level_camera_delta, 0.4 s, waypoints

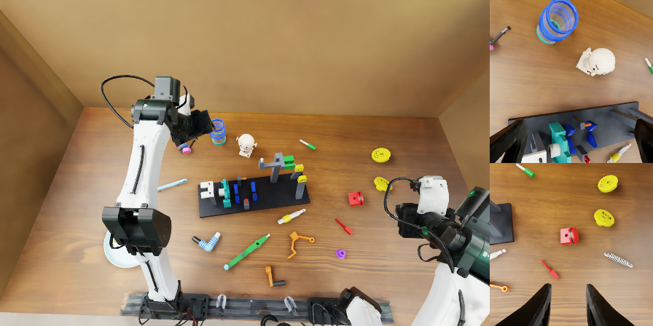R 387 587 198, 8 79 61, 100 -5 -6, 28. L -136 638 467, 34 84 41, 90 -42 12, 81. Camera 895, 0 87 49, 100 0 0

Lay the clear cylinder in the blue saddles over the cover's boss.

R500500500500500500501 L511590589533542540499
